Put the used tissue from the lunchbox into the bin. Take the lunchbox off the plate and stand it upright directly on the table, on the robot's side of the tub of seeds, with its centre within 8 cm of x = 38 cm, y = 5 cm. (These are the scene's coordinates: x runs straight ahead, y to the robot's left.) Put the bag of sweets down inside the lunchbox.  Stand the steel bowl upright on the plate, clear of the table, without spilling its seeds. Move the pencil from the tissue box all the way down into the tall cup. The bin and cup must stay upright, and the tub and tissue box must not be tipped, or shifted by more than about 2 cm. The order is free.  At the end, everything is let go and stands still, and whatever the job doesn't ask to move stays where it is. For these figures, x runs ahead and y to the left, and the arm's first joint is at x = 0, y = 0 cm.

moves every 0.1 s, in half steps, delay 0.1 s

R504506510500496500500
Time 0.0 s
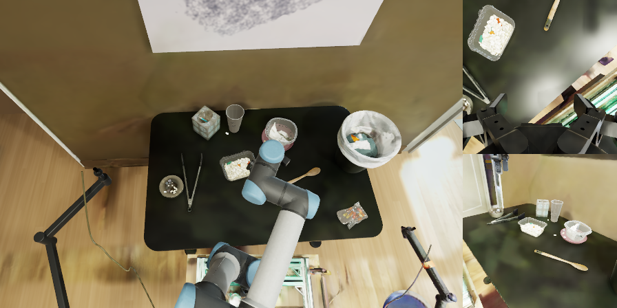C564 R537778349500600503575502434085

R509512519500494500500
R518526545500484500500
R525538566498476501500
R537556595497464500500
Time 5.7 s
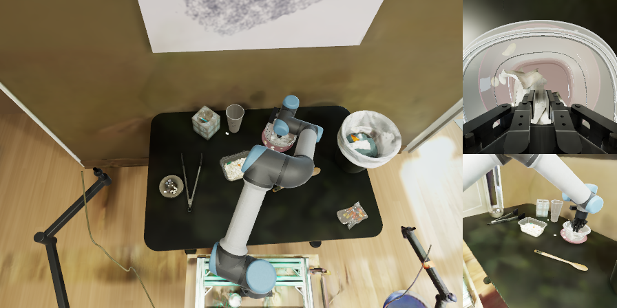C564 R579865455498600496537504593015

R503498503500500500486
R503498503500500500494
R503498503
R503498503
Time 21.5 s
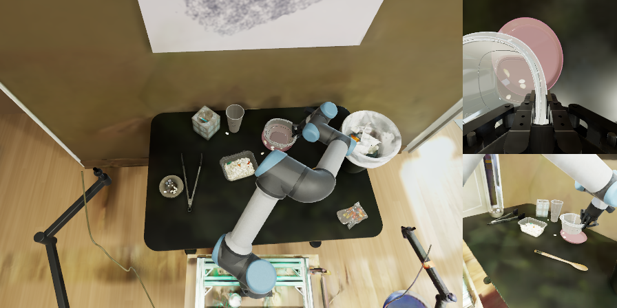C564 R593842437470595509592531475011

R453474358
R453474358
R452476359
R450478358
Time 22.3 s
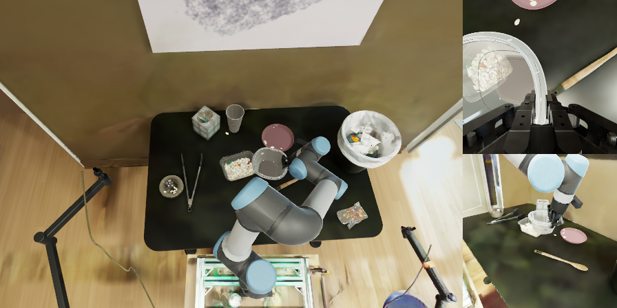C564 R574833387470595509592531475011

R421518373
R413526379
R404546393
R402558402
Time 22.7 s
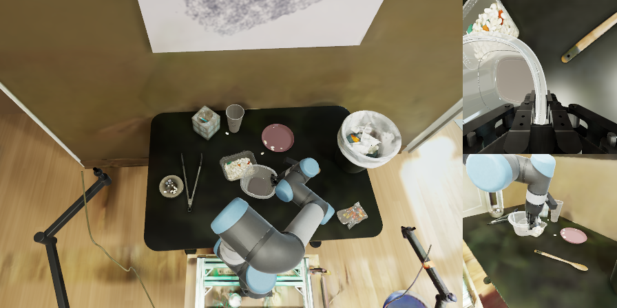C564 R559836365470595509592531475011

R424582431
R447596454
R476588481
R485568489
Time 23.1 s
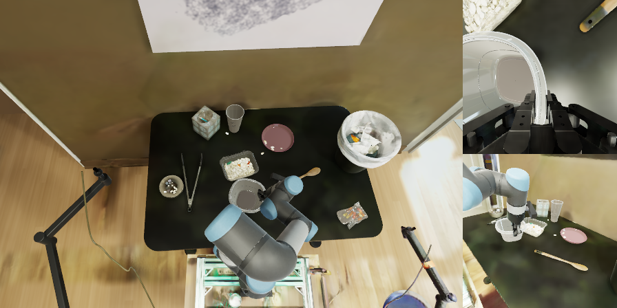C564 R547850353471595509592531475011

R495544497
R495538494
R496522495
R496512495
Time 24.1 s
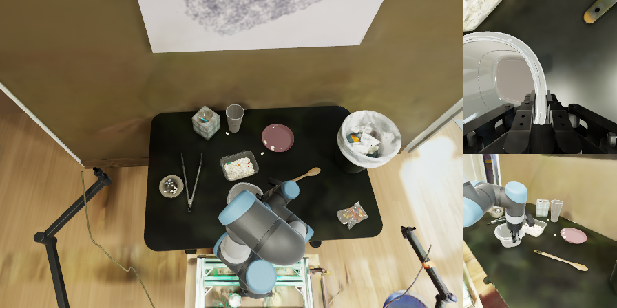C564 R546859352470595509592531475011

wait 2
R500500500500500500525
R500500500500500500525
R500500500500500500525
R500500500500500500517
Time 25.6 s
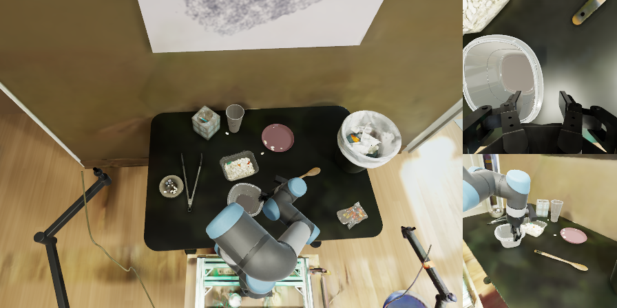C564 R554845350470595507591531471060

R651500469484528500525
R651502469484526500513
R654504472483526502500
R653504475483528502500
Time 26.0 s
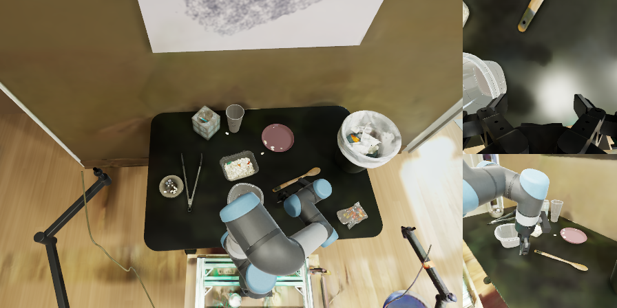C564 R578846345470595503585529455085

R655506480483528502500
R653504484483528499500
R655506490483528499500
R655504495483528499500
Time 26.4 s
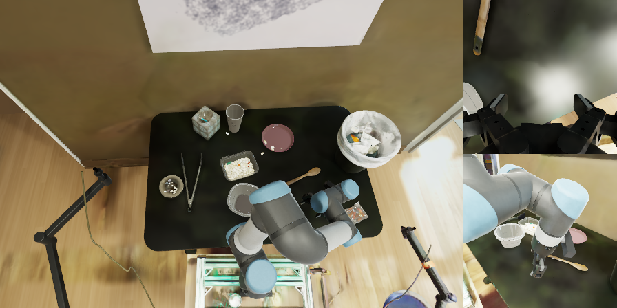C564 R608847341469595498574522437085

R656506502483528499500
R654504507483528499500
R654506512483528499500
R653506515483528499500
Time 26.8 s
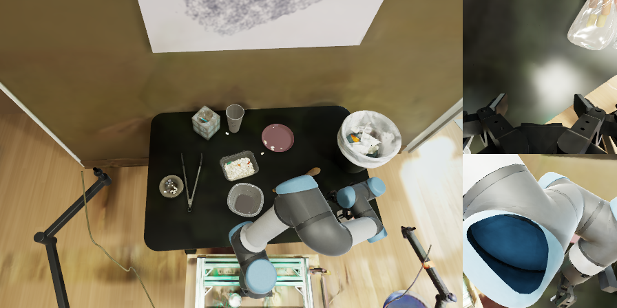C564 R632848342469595494563516424085

R653506521482528497500
R653506523483528496500
R639504522483526496500
R625504519486522496500
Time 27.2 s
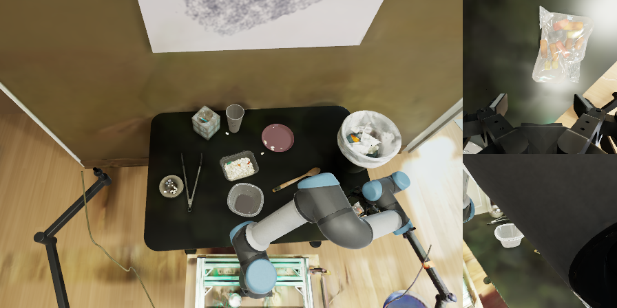C564 R659849346469594489549506413085

R588502513490516498500
R563502509493512498500
R528502502497506500500
R516500500
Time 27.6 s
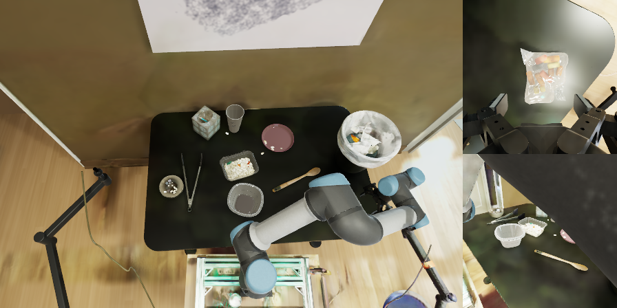C564 R674850348469594486541500409085

R504500499
hold
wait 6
R506518495
R511536491
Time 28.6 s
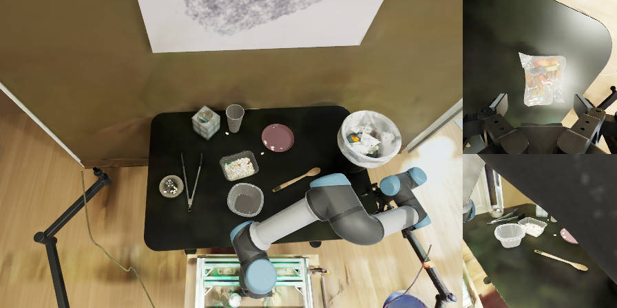C564 R675850348468594486540500408085

R502564487
R488580486
R478578487
R481564490
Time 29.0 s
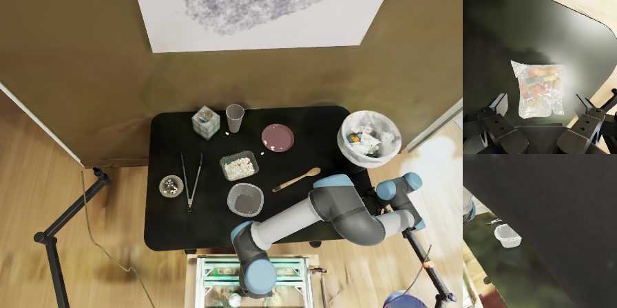C564 R675863346469594487540500408085

R482548492
R483544493
R483538493
R485536495
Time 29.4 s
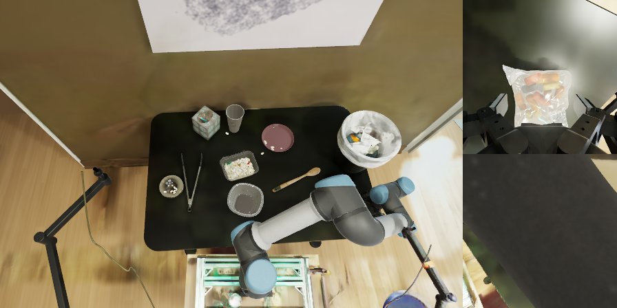C564 R672870345469594487540500408085

R489524496500500500460
R493512498500500500460
R496504498500498500460
R496502498498498501460
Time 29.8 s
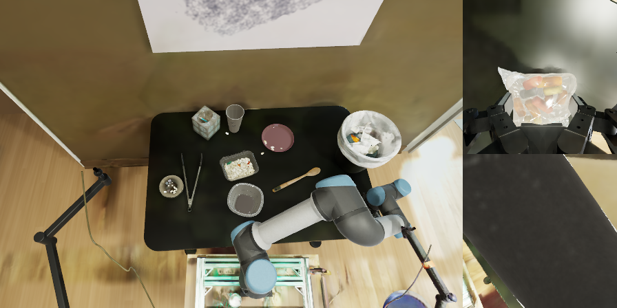C564 R672873345469594487540500408063

R496502498498500501460
R497502500500500500460
R497502500500500500460
hold
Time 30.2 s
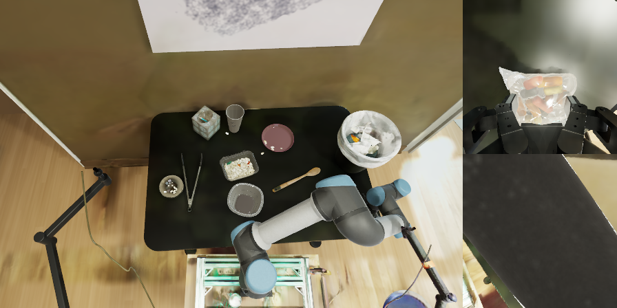C564 R671874344469594486540500409057

hold
hold
hold
R503482503
R505466503
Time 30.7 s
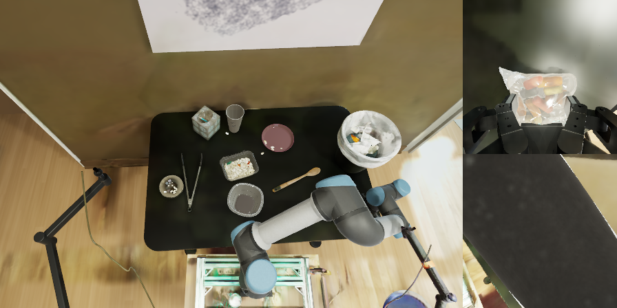C564 R671873344468594486540500408057

R510442505
R512428505
R512434505
R511448506
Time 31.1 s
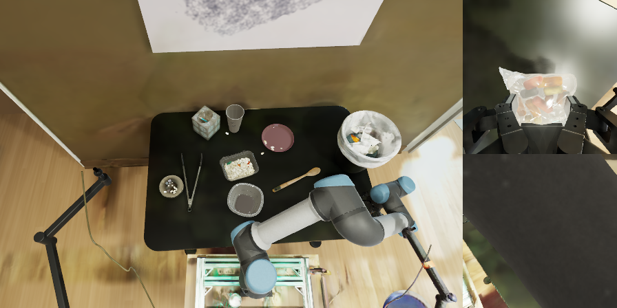C564 R672865345468594486540500408057

R507472505
R505482503
R504490502
R504492502
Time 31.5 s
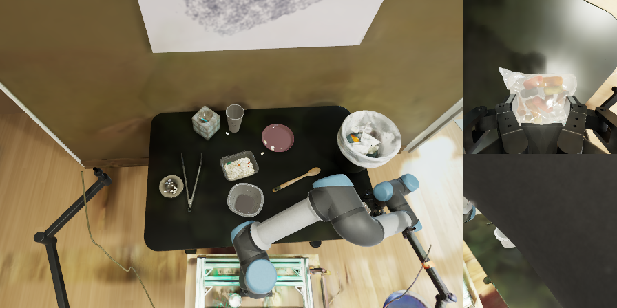C564 R673861345468594486540500408056

R504492502
R504494502
R501496502
hold
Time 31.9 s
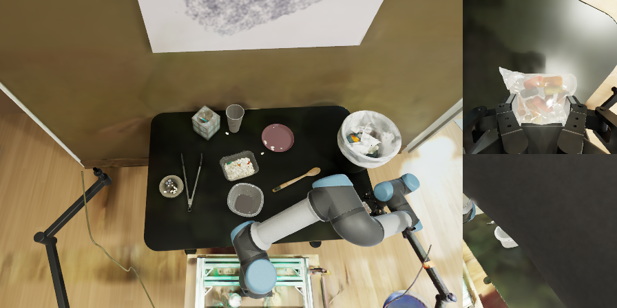C564 R673860345468594486540500408056

hold
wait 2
R486496502500502497490
R470490502499504496490
R436478505498508489490
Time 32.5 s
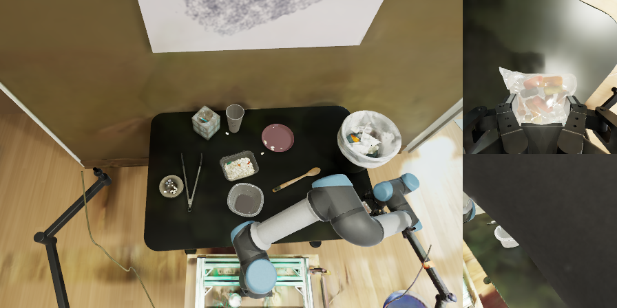C564 R672859345469594486540499408056

R412470505497510484490
R382458507497514479490
R370454509497516479490
R360450510499518477490
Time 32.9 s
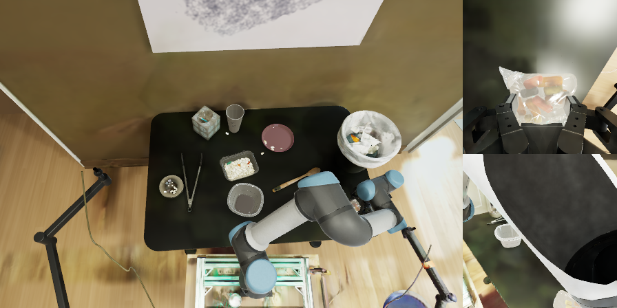C564 R652852347480597486531493405056

R360452510497518476490
R361452507497518476490
R362452509499518477490
R362452509499518477490
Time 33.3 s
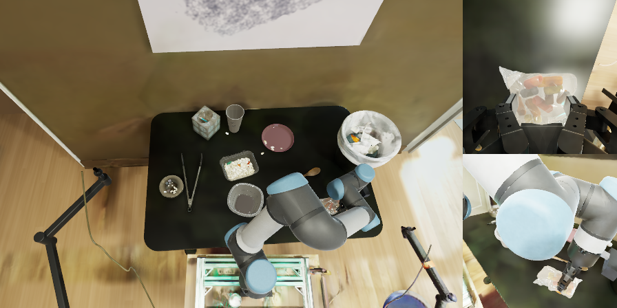C564 R630844348492599487521489403056

R360452510500518476490
R359454509500518476490
R359454509503518476490
R359460509503518476490
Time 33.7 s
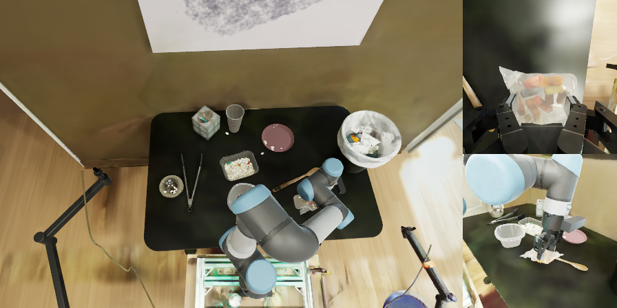C564 R605835350505599487508487401056

R358464507503518476490
R356472508503518476490
R355476507503520476490
R353488508505520475490
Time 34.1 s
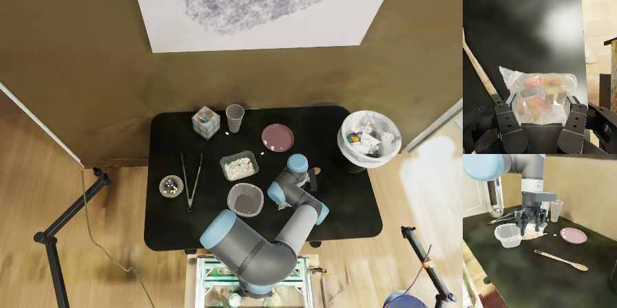C564 R576827353521597488493490401057

R352496507506518476490
R352510507506518476490
R354516505506518476490
R376546504506516479490
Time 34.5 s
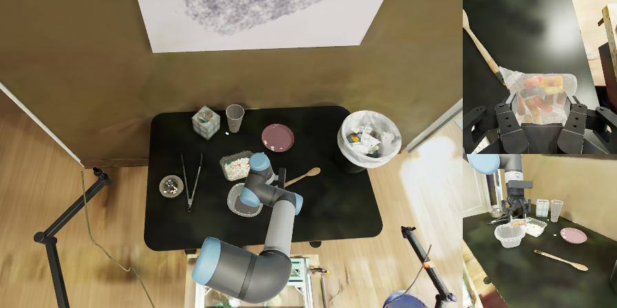C564 R553827354533594489481495402057

R399570506504512483490
R446598502502506490490
R476604500
R499590496
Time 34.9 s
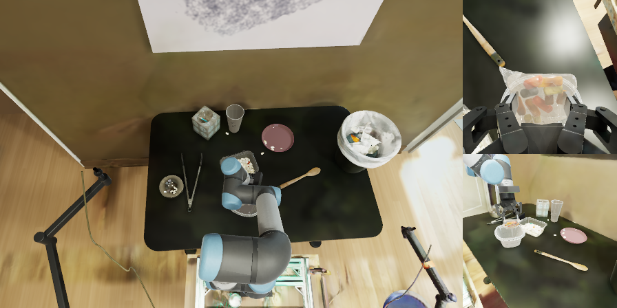C564 R537839355541591490475501403057

R499570496
R499552496
R499546496
R499540496
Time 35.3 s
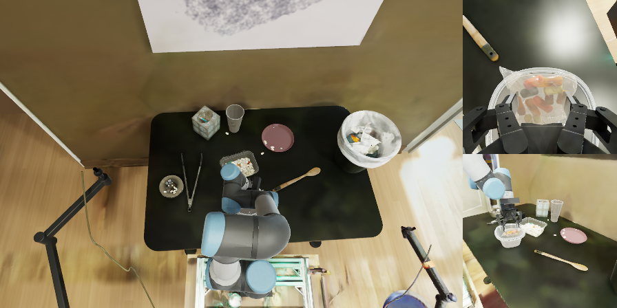C564 R537851356541591490475501403057

R500536494
R500524494
R500514494
R500506494
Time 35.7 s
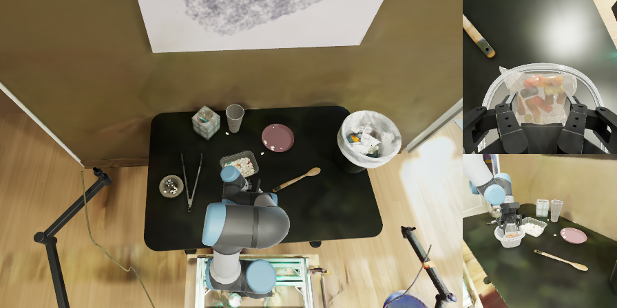C564 R537856356541591490475501403057

R500506494
R499506496
R499504496
R500504497
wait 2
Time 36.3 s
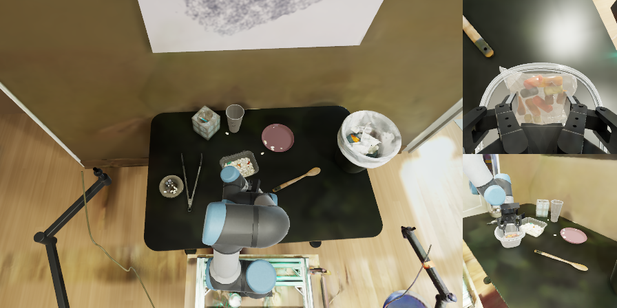C564 R537856355541591489475500403057

hold
hold
R500498500500500500528
R500498500500500500528
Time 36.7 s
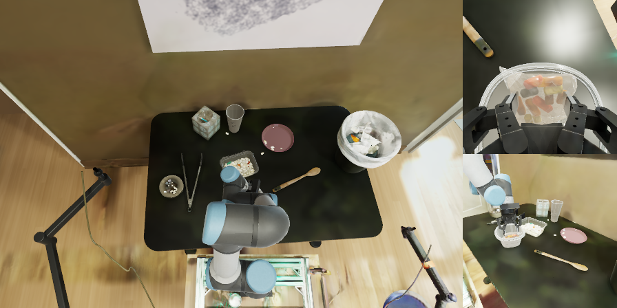C564 R537856355541591489475500403056

R500498500500500500528
R500498500500500500524
R500498500500500500512
hold
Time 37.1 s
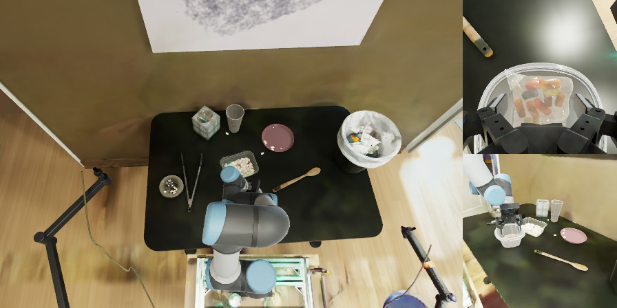C564 R537856355541590489475500403085

hold
hold
R490478504
R481458506
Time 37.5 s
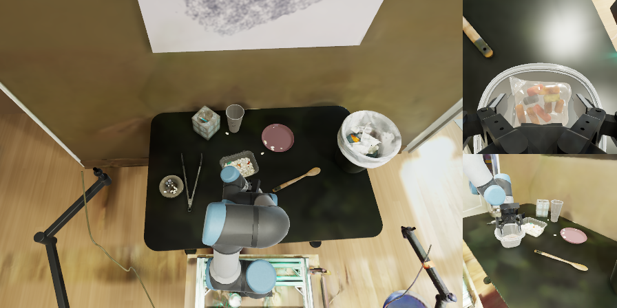C564 R537856355541590489475500403085

R473418508
R471392509
R430406511505500506460
R390440511508500512460
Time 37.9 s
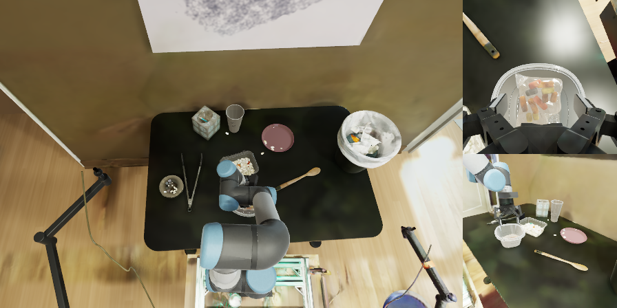C564 R531839356541591489474500403084

R355484510512500516460
R350496511512498516460
R348508511512498516475
R346508512512498516485
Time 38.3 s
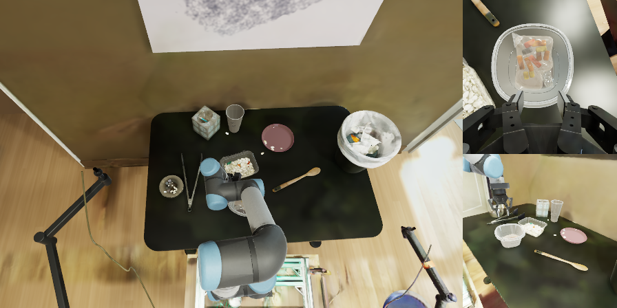C564 R508838357532595495475503403040

R345510510512500516494
R345510510512498516500
R346508509512498516500
R346508509512498516500
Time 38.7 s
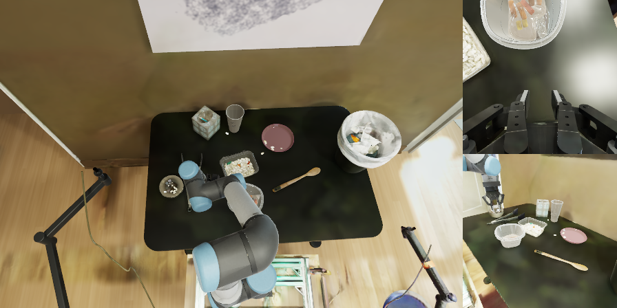C564 R480839359522597502475507404030

R346510509512500516500
R345510510510498518500
R349510509510498515500
R353508508510498515500
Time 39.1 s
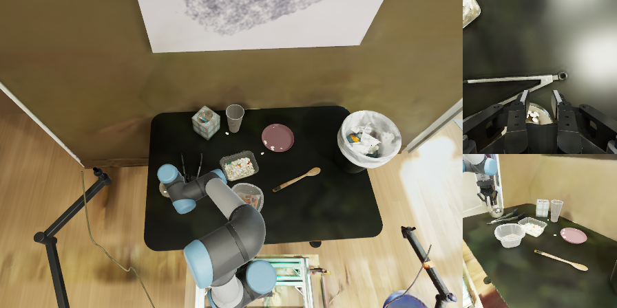C564 R449841360511599509475512404030

R382508505508500512500
R406508505506500510500
R444506503502500506500
R466504503
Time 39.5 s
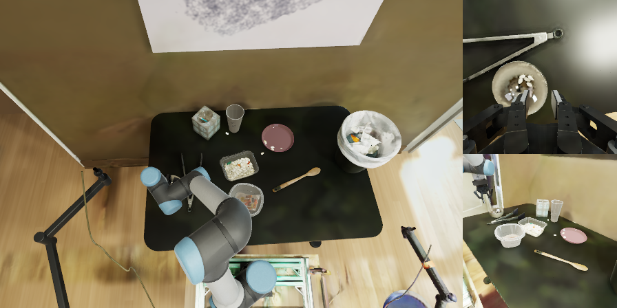C564 R432842361505599514474514405030

R487502501
R492502499
R496502498
R497502500
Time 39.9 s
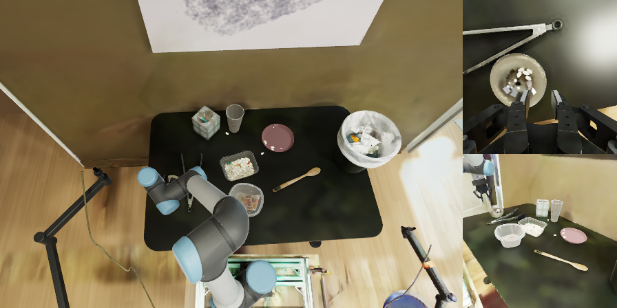C564 R430842361504599513474514405030

hold
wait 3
R497522500
R497544500
R496576498
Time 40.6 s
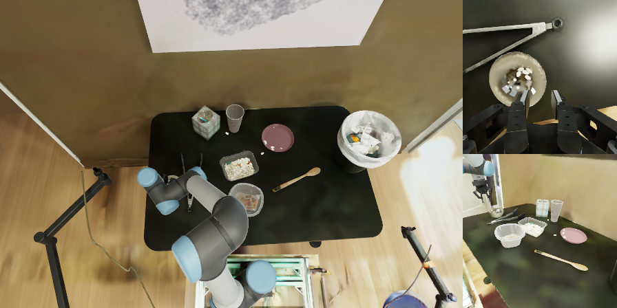C564 R430844361504599514474514405030

R499590498
R502584499
R504566502
R504550502
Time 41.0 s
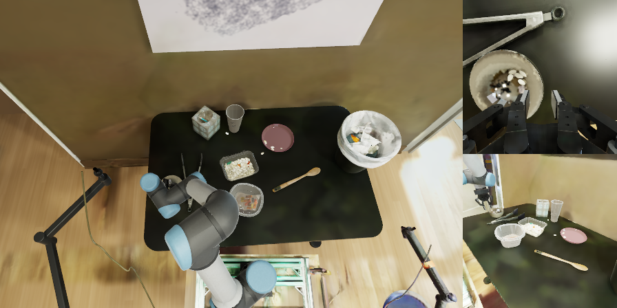C564 R429859362504599514474514405030

R505546503
R506528500500500500470
R507514499500500500470
R506504498500500500471
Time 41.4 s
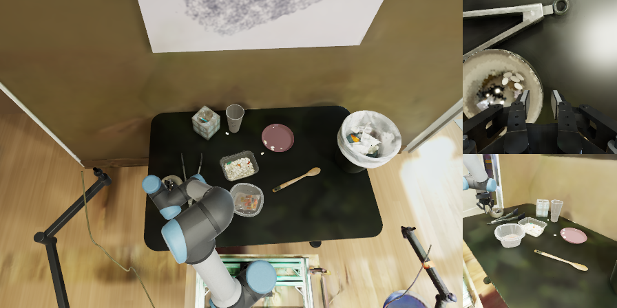C564 R429865362504599514474515405022

R506502498500500500485
R504502499
R506502498500500500495
R503500500500500500495
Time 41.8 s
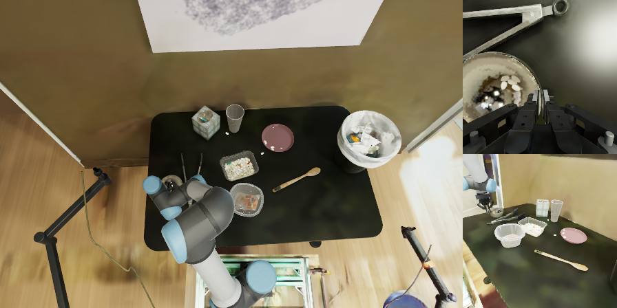C564 R429865362504599514474515405005

hold
hold
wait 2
R500482500
R500462500
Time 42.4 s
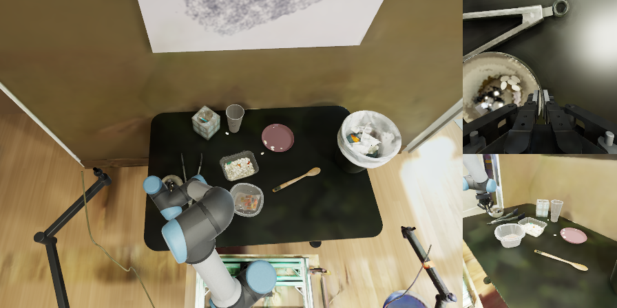C564 R430865362504599514474515404005

R500434500
R500418503
R498424504
R497442505
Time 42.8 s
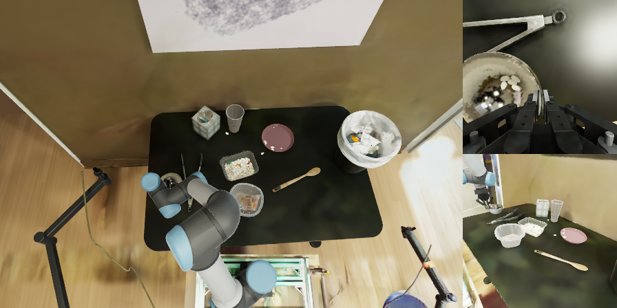C564 R430854362504599514474514404005

R495470504
R497484503
R497494503
R497494503
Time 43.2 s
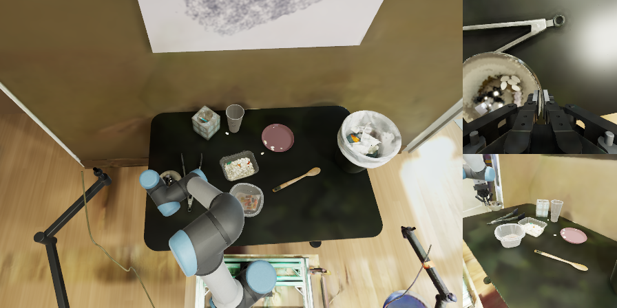C564 R430849362504599514474514404005

R497496503
R497496503
R497496503
R498496501
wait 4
R514498509
R528494520
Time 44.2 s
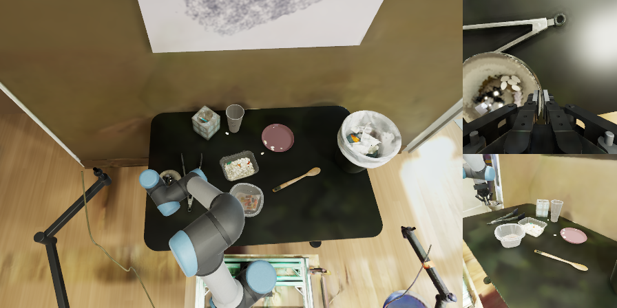C564 R430849363504599514474515404005

R561486545
R582482561
R606476580
R615476583
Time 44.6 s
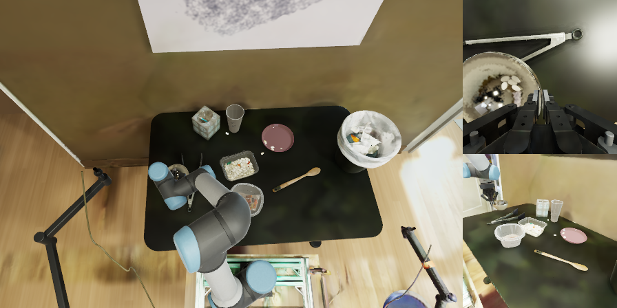C564 R441846371503599514474515405005

R620474586
R620476584
R622476585
R620476586
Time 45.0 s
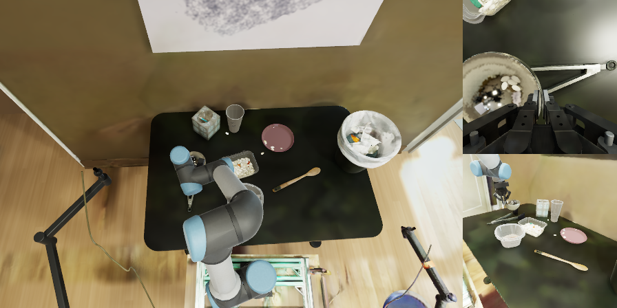C564 R462841387504599514474515405005

R623478587
R623480584
R628486580
R628492577
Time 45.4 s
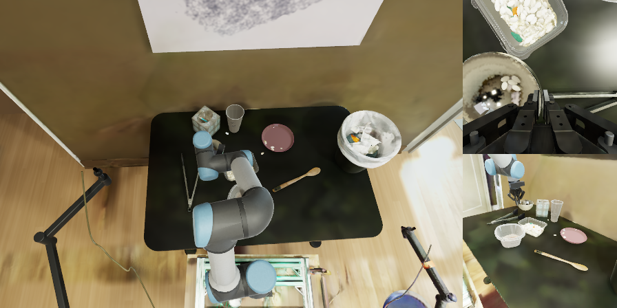C564 R487836404504599514474515405005

R632500573
R634506569
R636512565
R638516561
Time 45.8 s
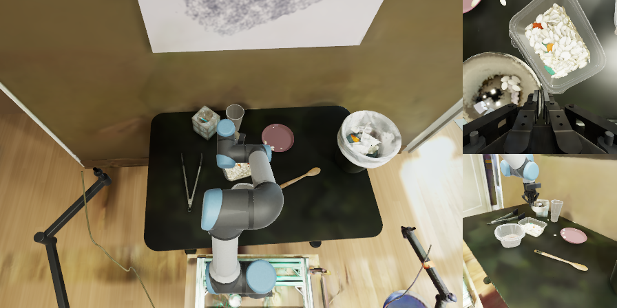C564 R508836415504599515474515405005

R639522557
R639526554
R641530552
R641530552
